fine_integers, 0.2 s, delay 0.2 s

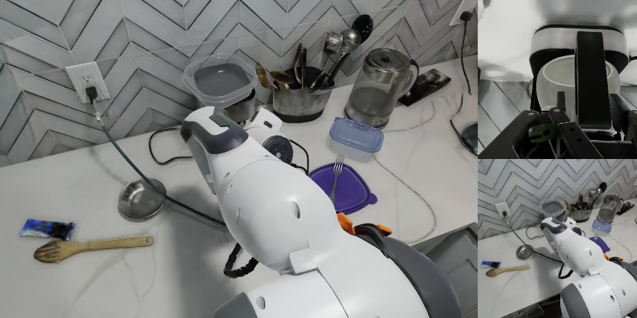R 700 23 120, 73 11 -68, -14 99 0, 47. Camera 99 126 801, 61 -12 -78, -18 -98 1
70030,2322,11976,-1669,23070,724,4746

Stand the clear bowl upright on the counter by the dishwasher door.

69806,2321,12171,-1667,23053,705,4758
